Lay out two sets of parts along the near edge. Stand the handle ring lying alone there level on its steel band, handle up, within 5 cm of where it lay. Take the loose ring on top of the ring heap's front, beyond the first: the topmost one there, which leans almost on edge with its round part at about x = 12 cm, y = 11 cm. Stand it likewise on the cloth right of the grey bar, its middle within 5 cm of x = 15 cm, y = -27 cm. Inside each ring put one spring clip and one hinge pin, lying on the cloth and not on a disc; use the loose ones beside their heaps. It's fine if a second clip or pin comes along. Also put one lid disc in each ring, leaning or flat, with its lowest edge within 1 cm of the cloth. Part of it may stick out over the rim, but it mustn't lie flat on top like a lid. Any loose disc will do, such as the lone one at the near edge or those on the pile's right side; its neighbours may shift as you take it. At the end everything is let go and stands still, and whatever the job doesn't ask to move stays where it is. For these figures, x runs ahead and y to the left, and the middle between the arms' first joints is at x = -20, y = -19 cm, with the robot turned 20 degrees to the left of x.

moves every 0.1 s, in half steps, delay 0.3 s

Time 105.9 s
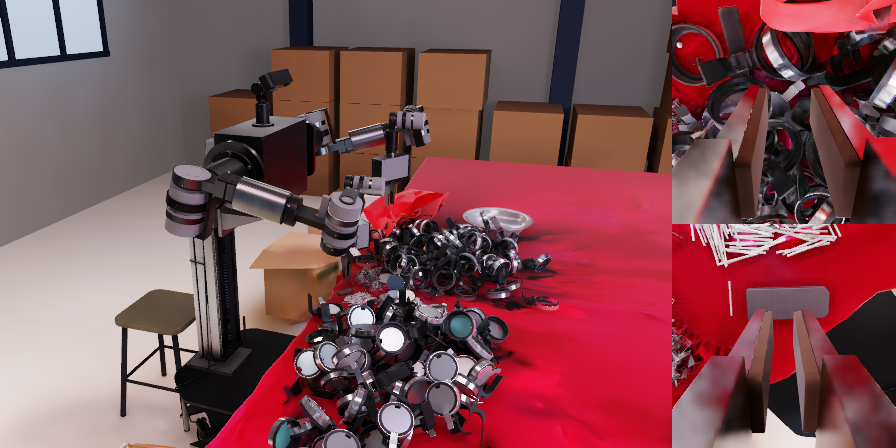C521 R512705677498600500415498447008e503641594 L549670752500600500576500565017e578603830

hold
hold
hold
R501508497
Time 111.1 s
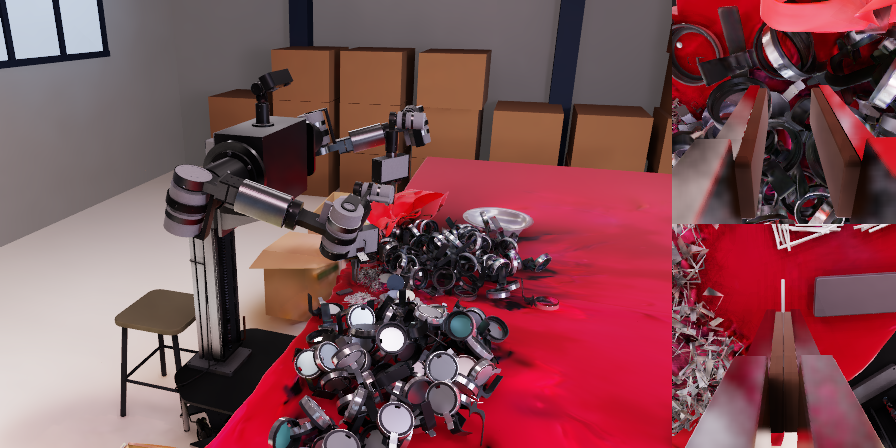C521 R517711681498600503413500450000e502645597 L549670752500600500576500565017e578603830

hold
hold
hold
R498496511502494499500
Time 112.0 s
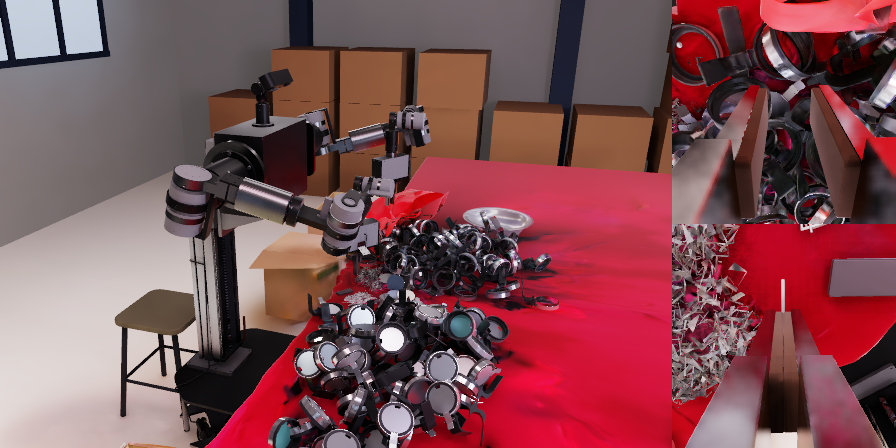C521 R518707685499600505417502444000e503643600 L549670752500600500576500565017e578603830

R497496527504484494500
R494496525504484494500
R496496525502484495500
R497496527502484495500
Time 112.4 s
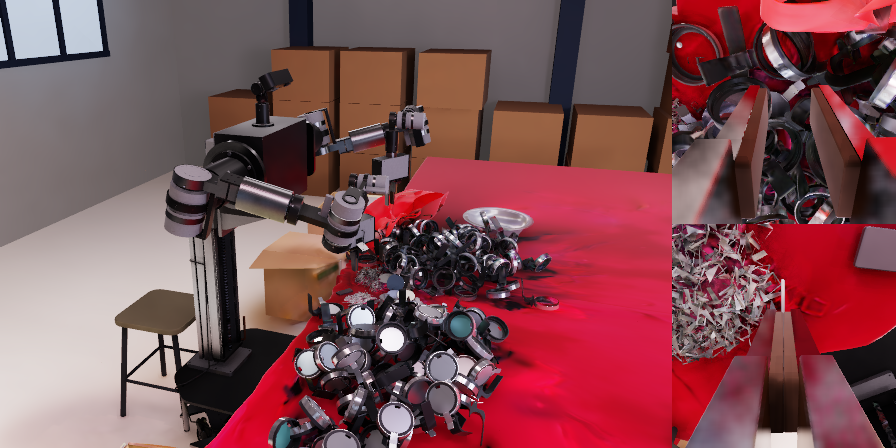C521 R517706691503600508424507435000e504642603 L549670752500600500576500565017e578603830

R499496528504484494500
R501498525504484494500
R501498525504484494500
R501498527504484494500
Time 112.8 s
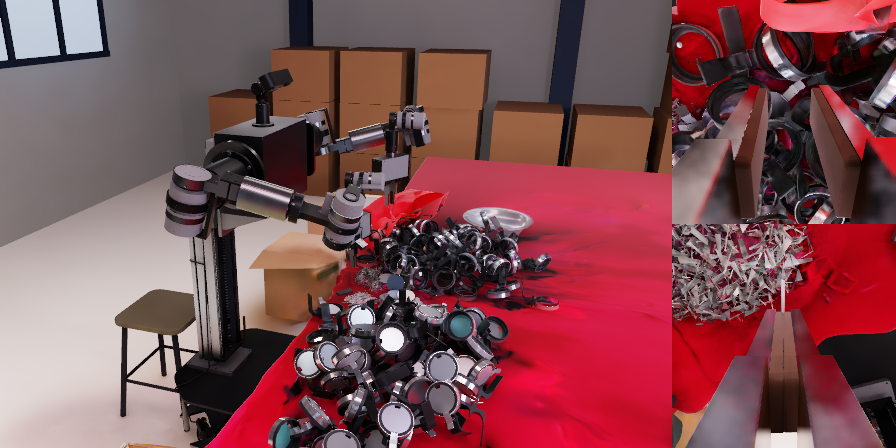C521 R516705696506599511433512427000e504642605 L549670752500600500576500565017e578603830

R503500527502484495500
R503500527502484495500
R505500526504484494500
R507502525504484494500
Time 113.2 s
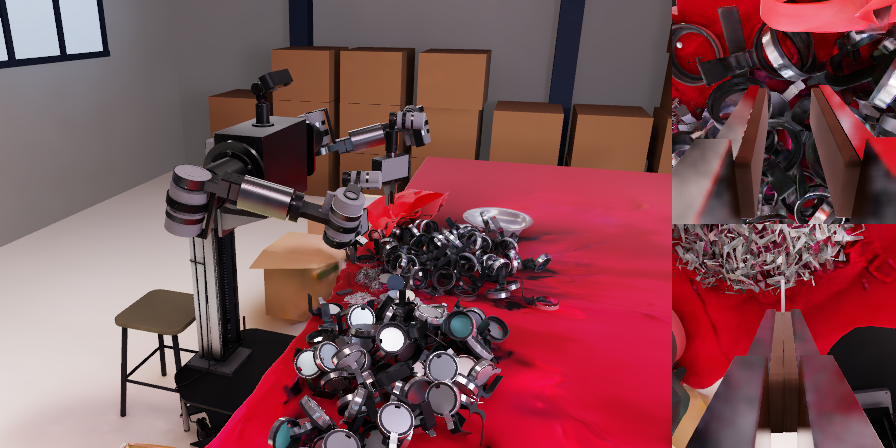C521 R517705702509598515444517419000e504642608 L549670752500600500576500565017e578603830

R506504523504484494500
R507502525502484495500
R509502524502484495500
R509504524505484496500
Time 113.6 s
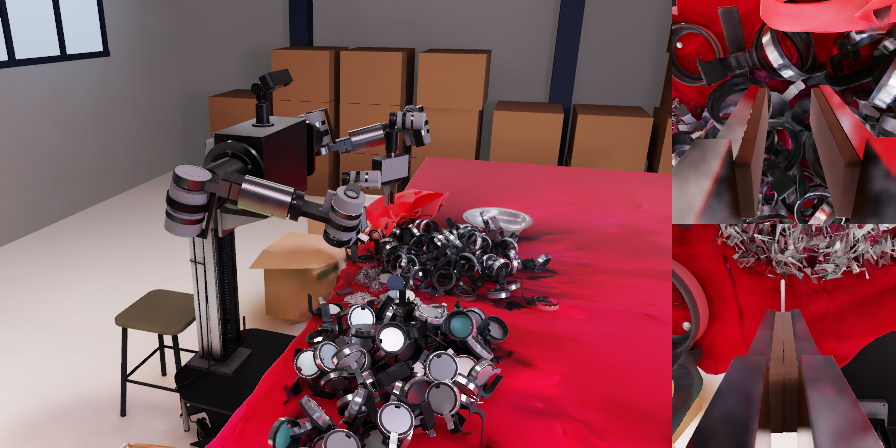C521 R518705708511597520455522413000e504642610 L549670752500600500576500565017e578603830

R510504522505484496500
R511504524502484495500
R509504524502486495500
R509504524504486494500
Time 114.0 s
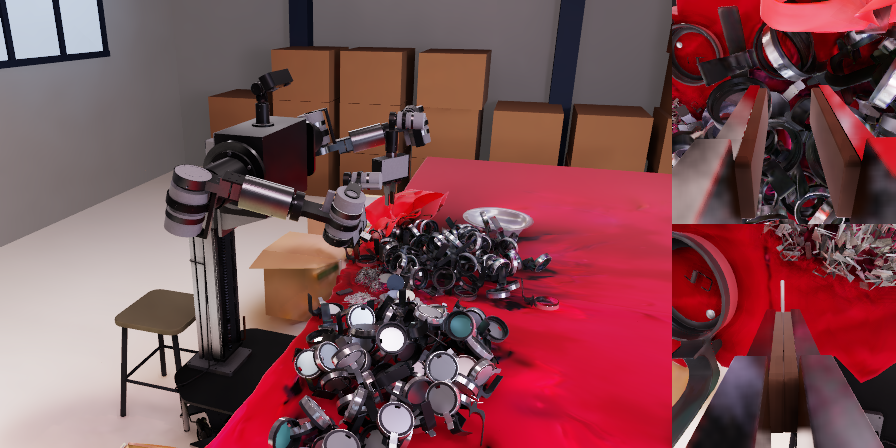C521 R520705714512596524467527409000e504642613 L549670752500600500576500565017e578603830

R511504524504484494500
R511504524502484495500
R509504524502486495500
R509504524504486494500
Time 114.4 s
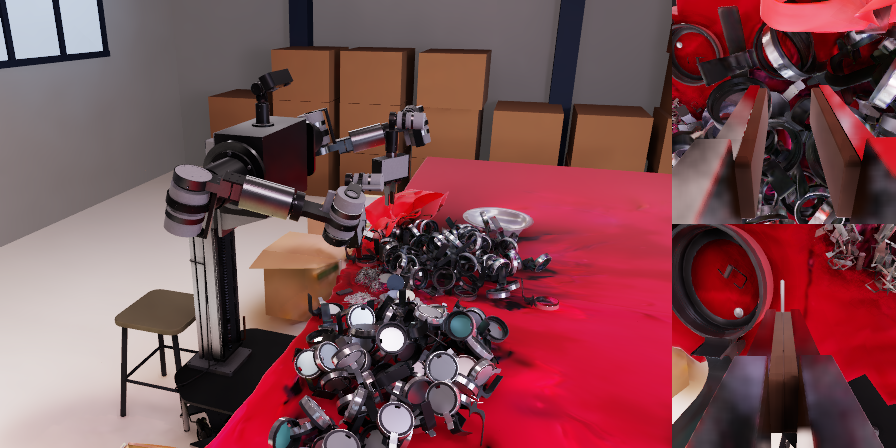C521 R522706719513595528480530407000e504643615 L549670752500600500576500565017e578603830

R510504522504484494500e495516510
R511504524503484497500e495516515
R509502526503486497500
R509502524504486494500
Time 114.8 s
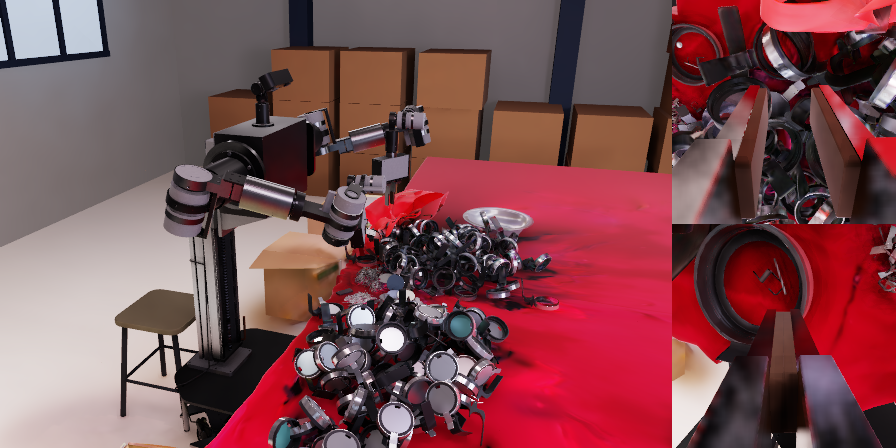C521 R525707724514594532492534406000e504644617 L549670752500600500576500565017e578603830

R508506523504484494500
R508510523502486495500
R505516515501490497500
R503524508502494499500
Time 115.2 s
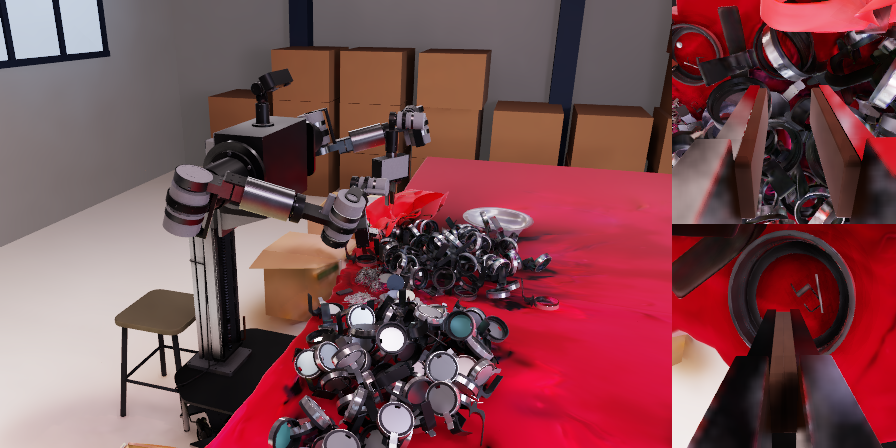C521 R527708730513592537505536407000e503646620 L549670752500600500576500565017e578603830

R501526504
R500526500
R498520501
R498514501
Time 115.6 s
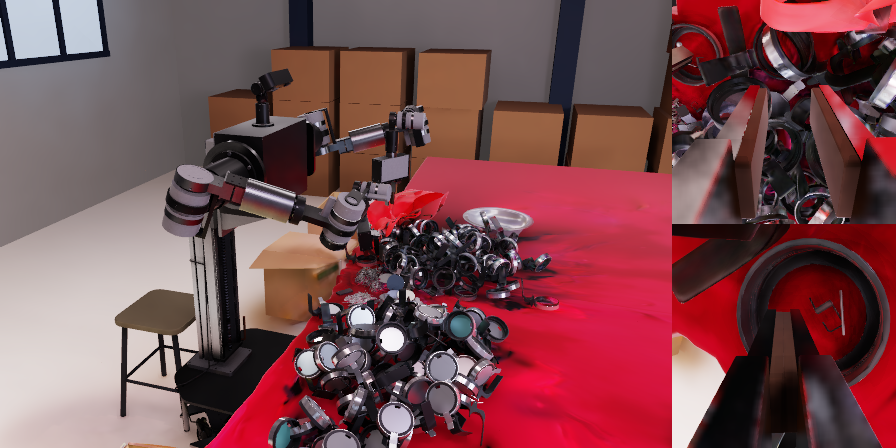C521 R528712733512591539512538408000e502649621 L549670752500600500576500565017e578603830

R500508500500500500510e494516502
R500502500500500500510e496512501
hold
hold
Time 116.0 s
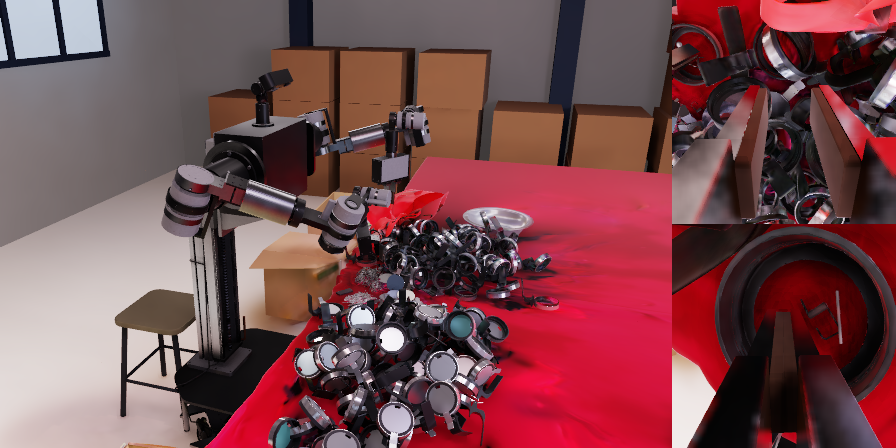C521 R528715733512591539512538408003e501651621 L549670752500600500576500565017e578603830

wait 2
R500490500
R500478500
R500474500
R500474500
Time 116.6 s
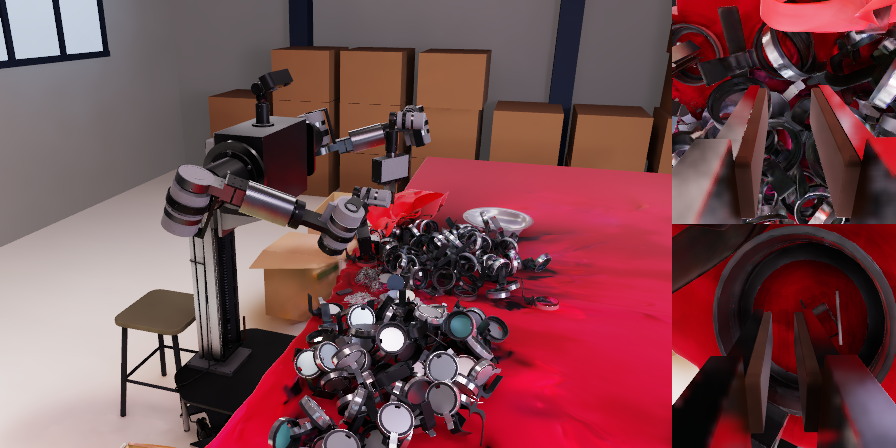C521 R528715733512591539512538408009e501652622 L549670752500600500576500565017e578603830

R495476498
R490476495
R487478492
R486482490
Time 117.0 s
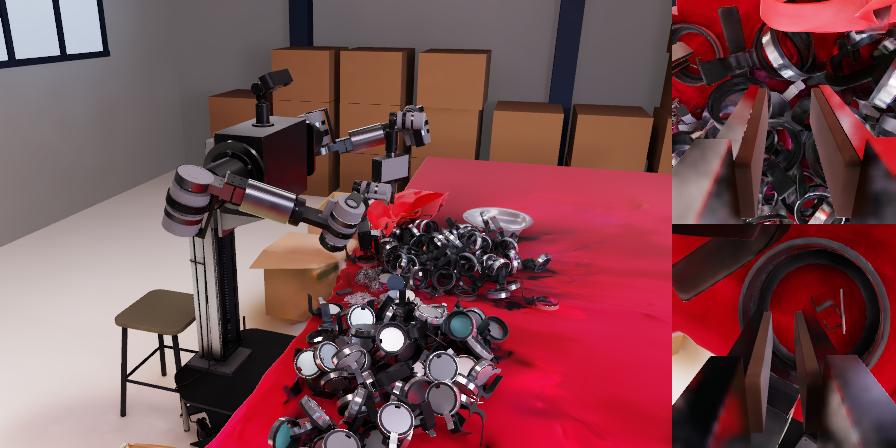C521 R528710733512591539512538408009e502649621 L549670752500600500576500565017e578603830

R486482490500500500505
R484482491500500500505
R484482491
R484482491
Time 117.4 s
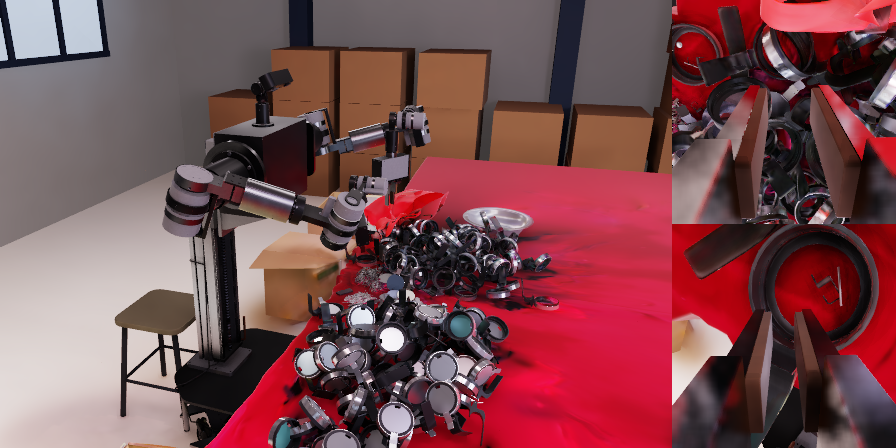C521 R525705731512591539512538408011e503647619 L549670752500600500576500565017e578603830

R485482493
R485480493
R484480491500500500506
R486482490500500500506
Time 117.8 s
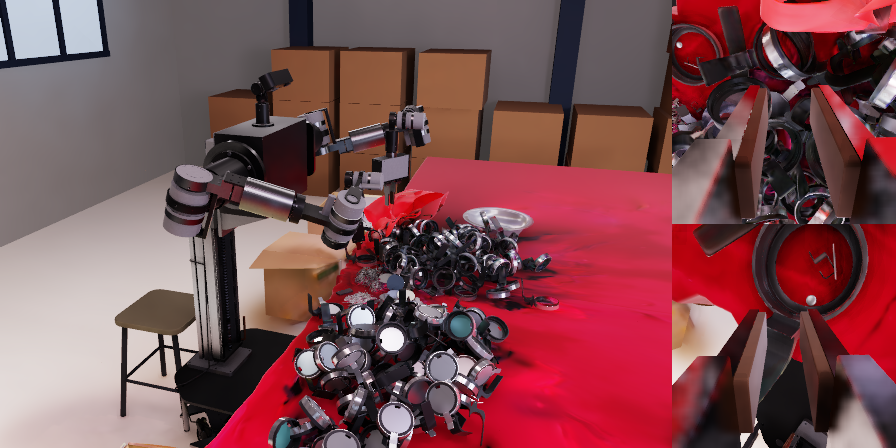C521 R521701729512591539512538408014e503646617 L549670752500600500576500565017e578603830

R487484492
R485484493
R492490494
hold
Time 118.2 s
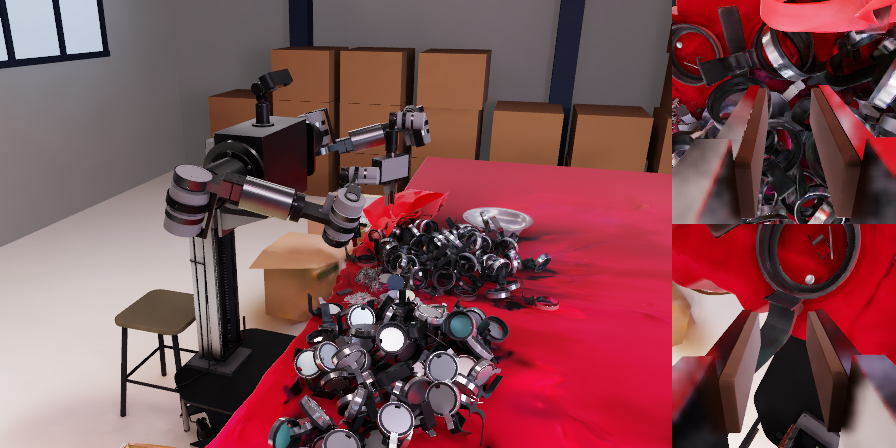C521 R518697727512591539512538408019e504644615 L549670752500600500576500565017e578603830

hold
hold
R515506482497508503500e501496491
R552524433491532512500e504488463
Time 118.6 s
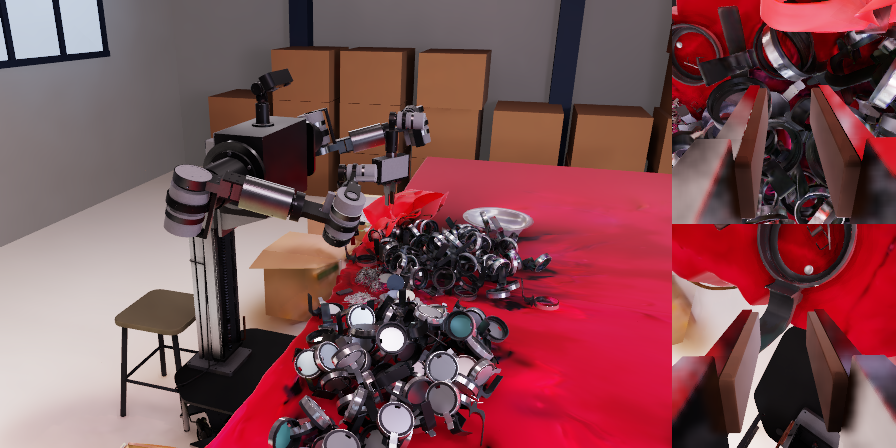C521 R516696726512591539512538408019e504643614 L549670752500600500576500565017e578603830

R594538371487560522500e502478429
R618540318483582529500e500468404
R622530287483594529500e494460394
R612516273484598527500e486456390
R587502293489590523500e482458402
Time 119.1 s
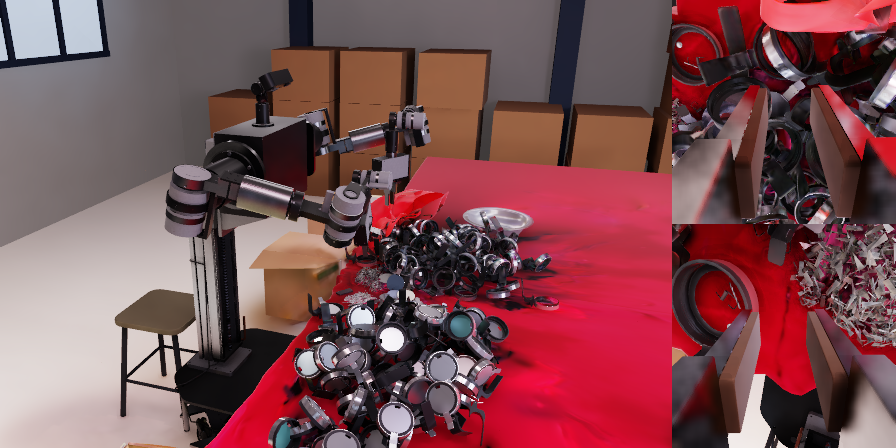C521 R530701706511595528476530408019e504639604 L549670752500600500576500565017e578603830

R562494336495572517500e481466422
R534494399497544510500e487480452
R512496462499514503500e495492485
R502498495
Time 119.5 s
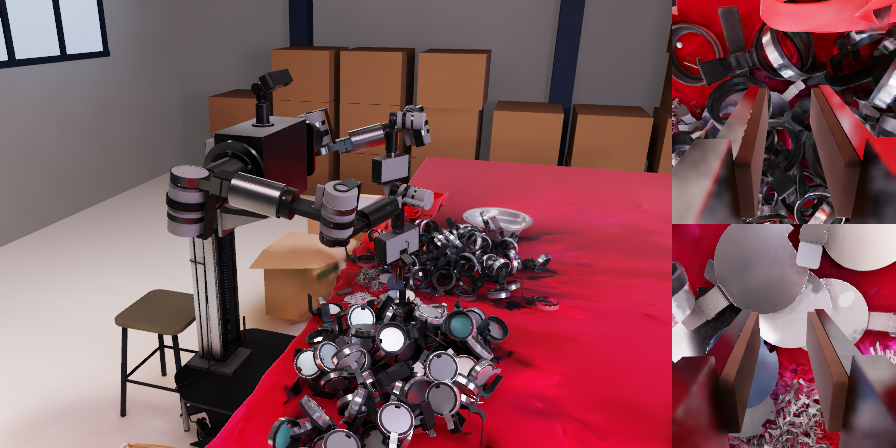C521 R552704661505599512417511445019e502631583 L549670752500600500576500565017e578603830

hold
hold
hold
R499510503
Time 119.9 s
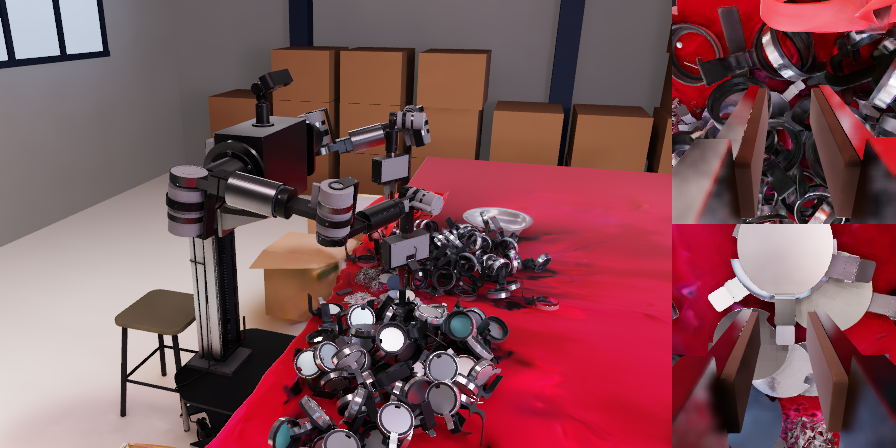C521 R555704652504599511411508456019e500629578 L549670752500600500576500565017e578603830

R496520508
R495522510
R497522510
R497522510501498502500
R494522508
R496524508
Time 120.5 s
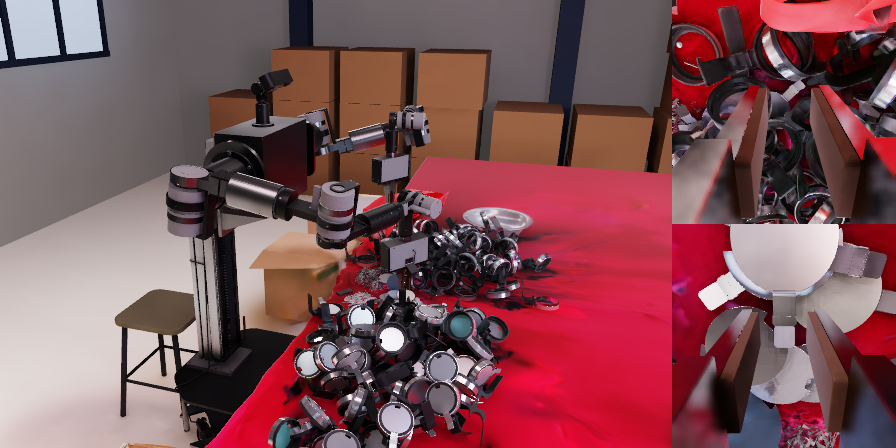C521 R554707654504599511411509455019e500631579 L549670752500600500576500565017e578603830

R498524507
R498524505
R499524504
R501518502
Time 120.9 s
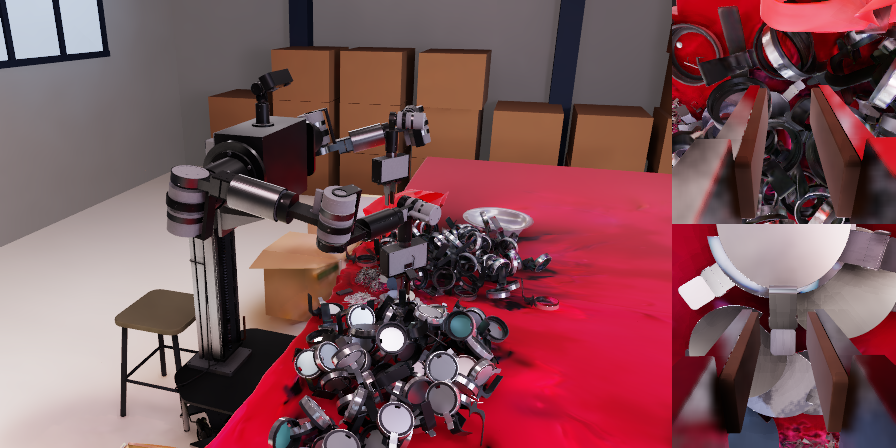C521 R553712655503599511411508455019e500634580 L549670752500600500576500565017e578603830

R501512502
R500506500500498500494
R498502501500498500494
R500502500500500500491
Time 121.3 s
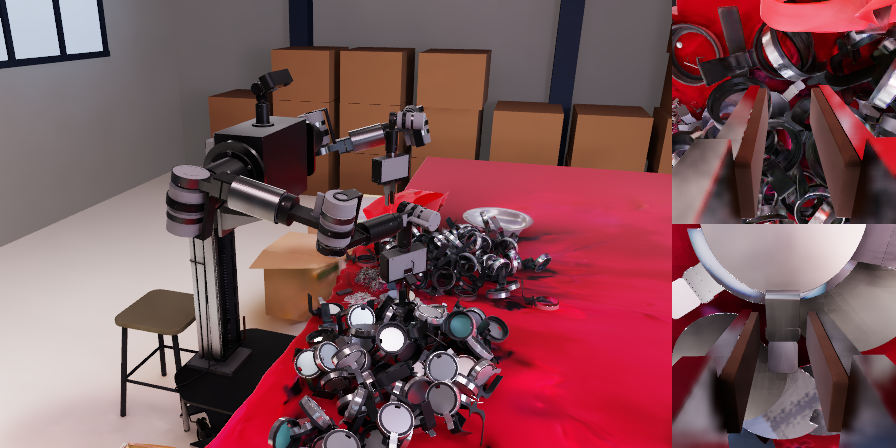C521 R553717656503599511411508455019e500636581 L549670752500600500576500565017e578603830

R500502500500500500492
R500500500500500500493
R500500500500500500495
R500500500500500500495
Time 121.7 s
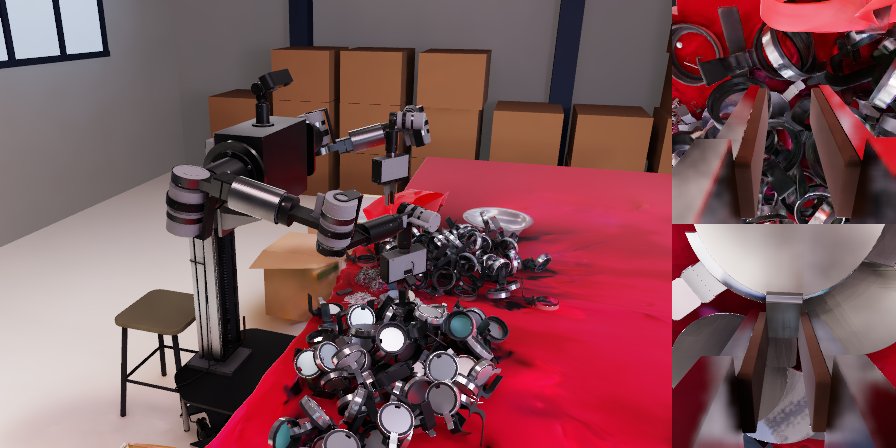C521 R553717656503599511412508454012e500637581 L549670752500600500576500565017e578603830

R500492500500500500504
R500484500
R500478500
R500474500
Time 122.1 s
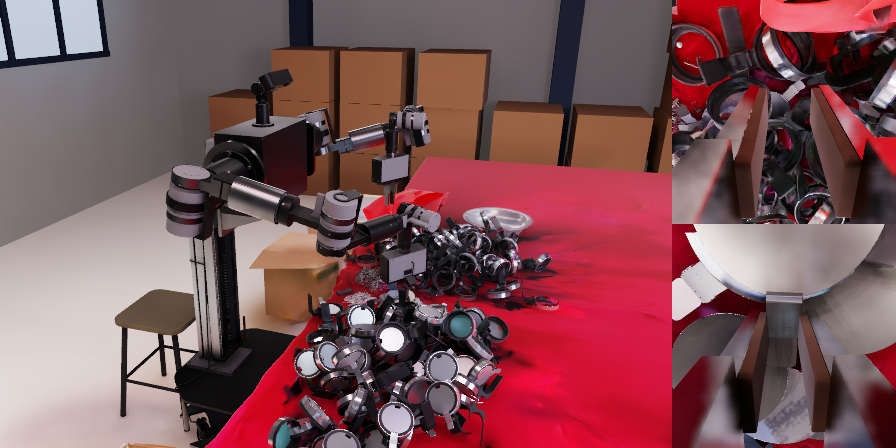C521 R553717656503599511412508454012e500636581 L549670752500600500576500565017e578603830

R497474499
R494476500
R487478498
R482480498
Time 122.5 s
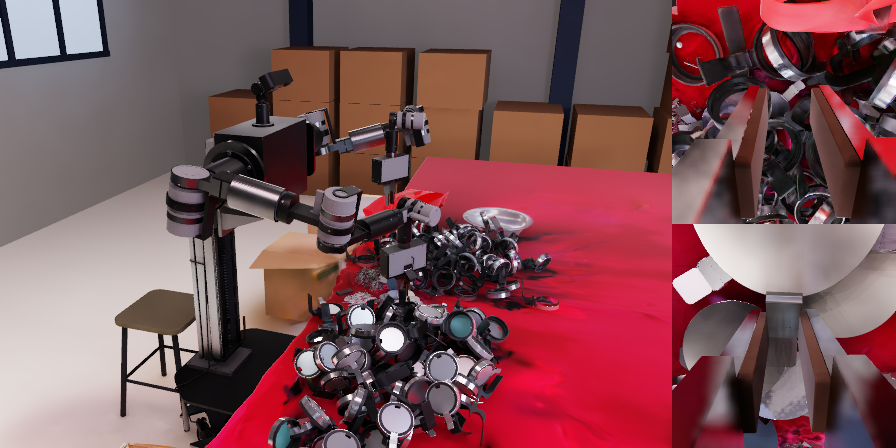C521 R553712656503599511412508454012e501634580 L549670752500600500576500565017e578603830

R482482498
R482484498
R482484498
R482482496
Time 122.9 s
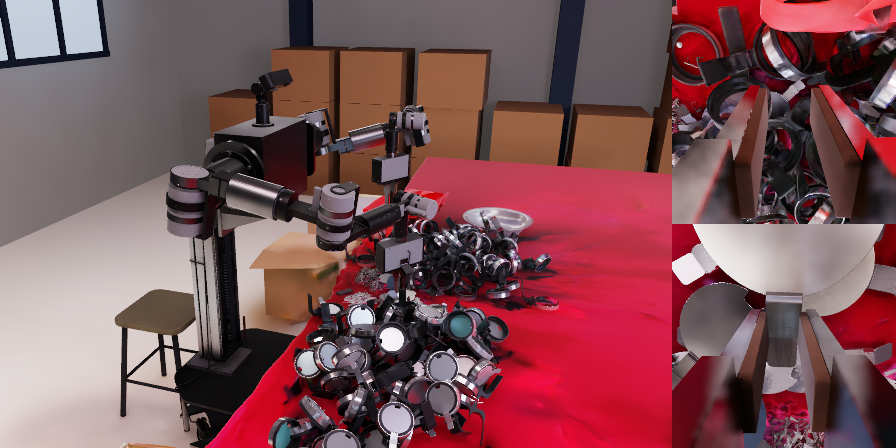C521 R550708656503599511412508454012e500632578 L549670752500600500576500565017e578603830

R483482495
R484482497
R482482498
R482482498
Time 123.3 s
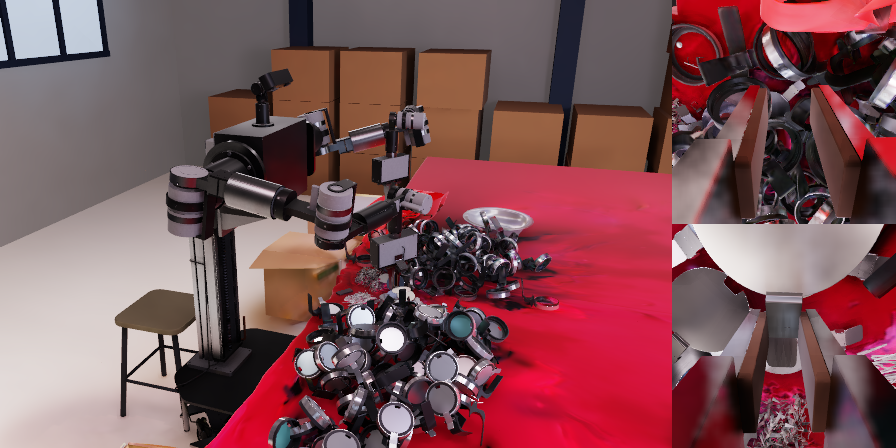C521 R546704655503599511412508454012e499630575 L549670752500600500576500565017e578603830

R482482498
R482482498
R482482498
R482482496
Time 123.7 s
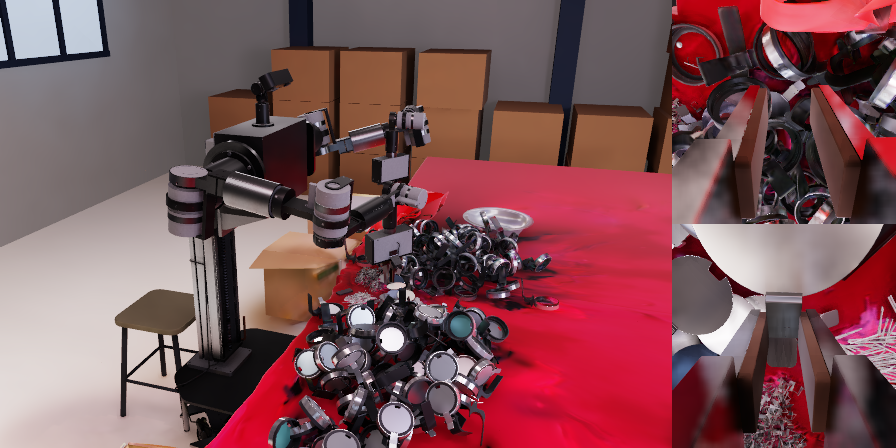C521 R541701655503599511412508454012e498627573 L549670752500600500576500565017e578603830

R482482496
R482484498
R482484498
R484484497
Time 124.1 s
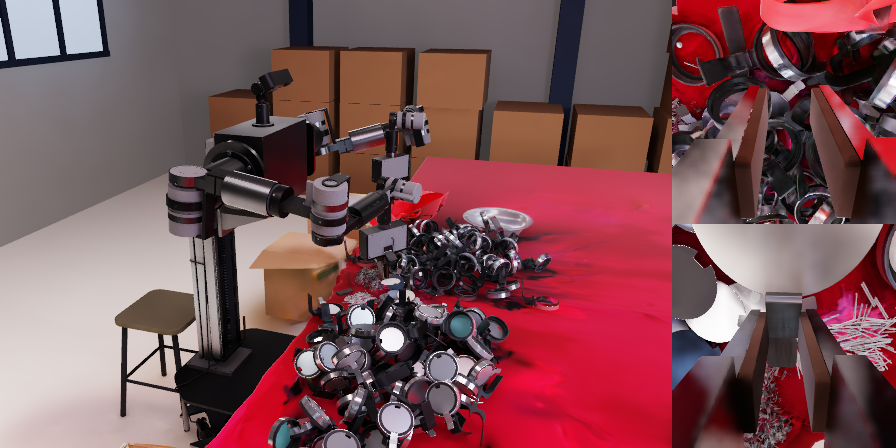C521 R537697654503599511412508454012e498625571 L549670752500600500576500565017e578603830

R491490499
hold
hold
hold
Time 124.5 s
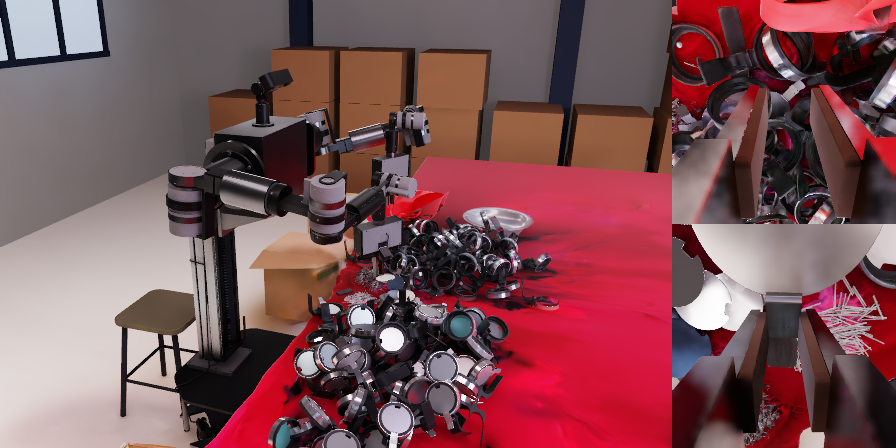C521 R534694653503599511412508454012e497624569 L549670752500600500576500565017e578603830

R500506536506502500500e508510516
R497524628523510505500e523538560
R482534729542516511500e535566611
R459526795553520517500e533582645
R438504802553522524500e520580656
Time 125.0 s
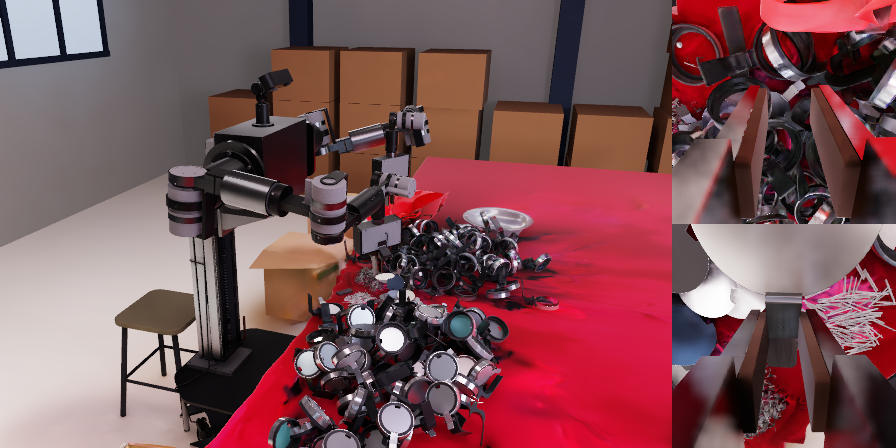C521 R534695661503599516410510457012e498626574 L549670752500600500576500565017e578603830

R432484749544518523500e505564634
R447482661529510515500e497540588
R478492557511504507500e499514532
R496498508
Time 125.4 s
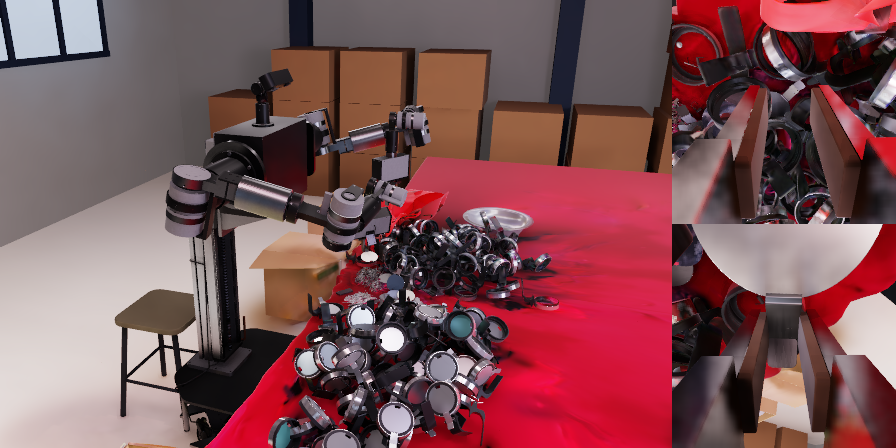C521 R525698721496586552403510476012e504641600 L549670752500600500576500565017e578603830

hold
hold
hold
R505508509
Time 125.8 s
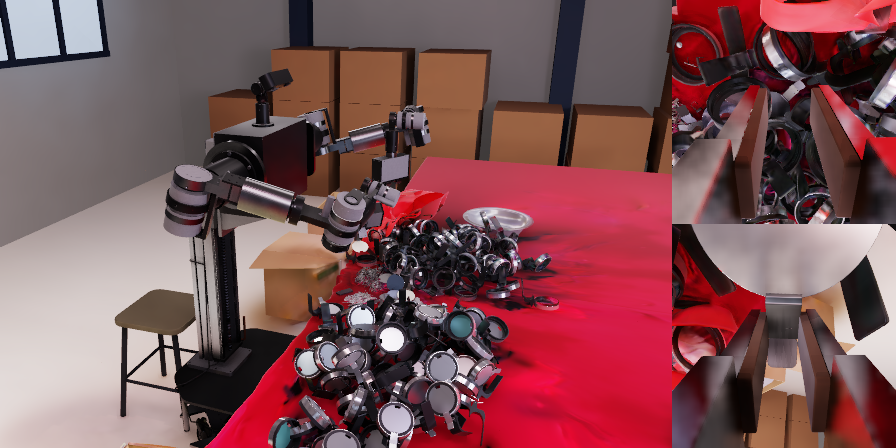C521 R520696734494580559402507481012e503645609 L549670752500600500576500565017e578603830

R510514516
R510514517
R510514517
R510516517
R513516519
R510516517
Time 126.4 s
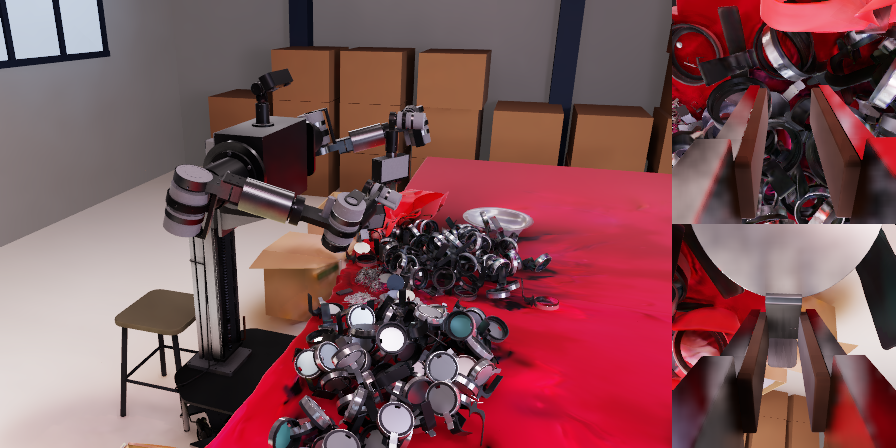C521 R523699737494580559402507481012e503646612 L549670752500600500576500565017e578603830

R510518516
R506522511
R502526506
R501524502
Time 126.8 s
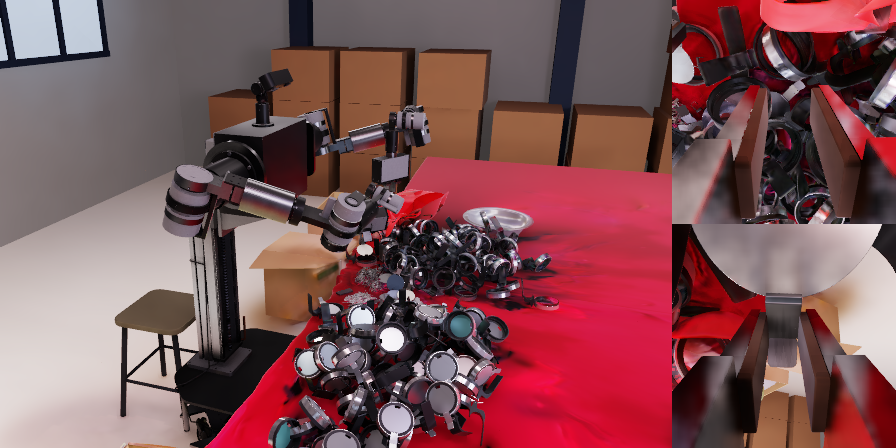C521 R525702741494580559402507481012e503648617 L549670752500600500576500565017e578603830

R500520500
R500518500
R500516500
R500510500500498500514
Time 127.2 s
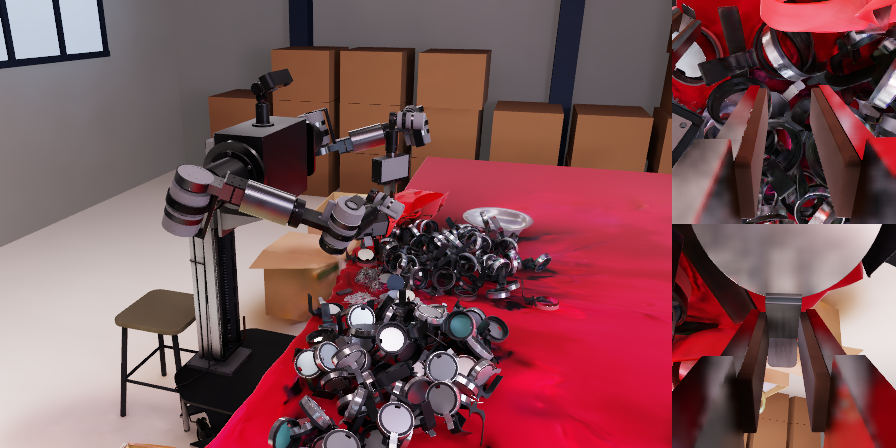C521 R526707742494580559402507481012e502651619 L549670752500600500576500565017e578603830

R500502500500498500510e496510506
hold
hold
hold
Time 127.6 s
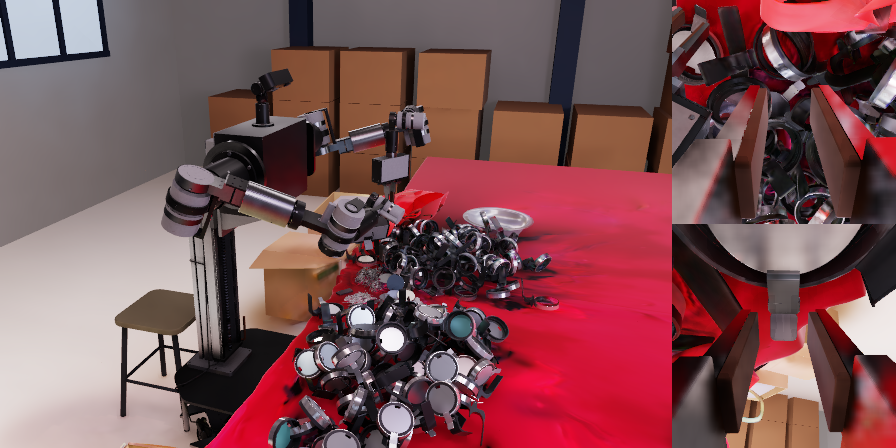C521 R526710742494580559402507480022e501652619 L549670752500600500576500565017e578603830

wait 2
R500490500
R500480500
R500474500
R500472500
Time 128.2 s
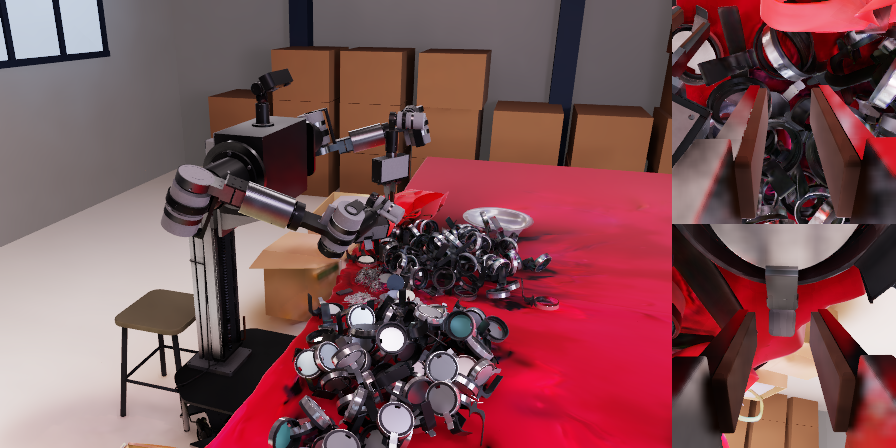C521 R526709742494580559402507480022e501653619 L549670752500600500576500565017e578603830

R501474502
R501474502
R500472500500502500506
R500472500500502500506
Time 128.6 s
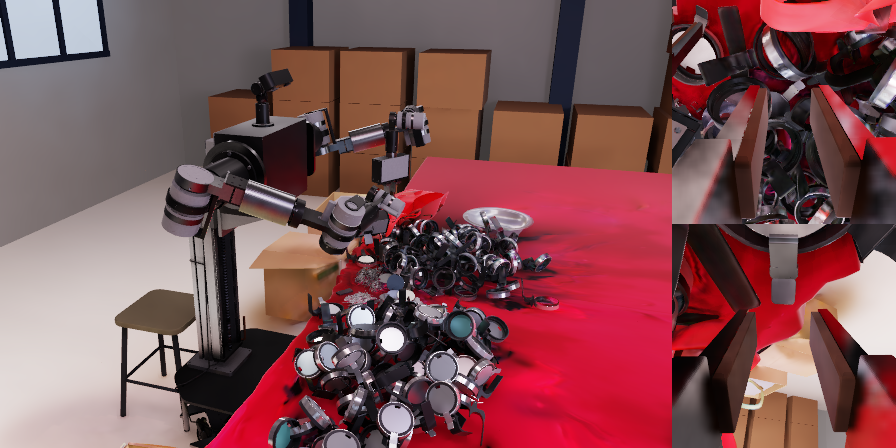C521 R526704742494580559402507480022e502650619 L549670752500600500576500565017e578603830

R502472499500500500506
R502474499
R500474500500500500505
R501472502
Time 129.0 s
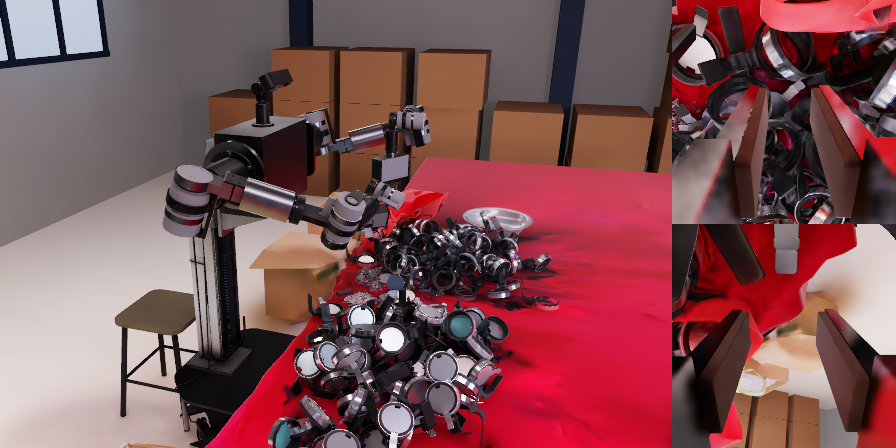C521 R526698742494580559402507480029e503647619 L549670752500600500576500565017e578603830

R501474502500500500505
R500476500
R500486500
R500496500
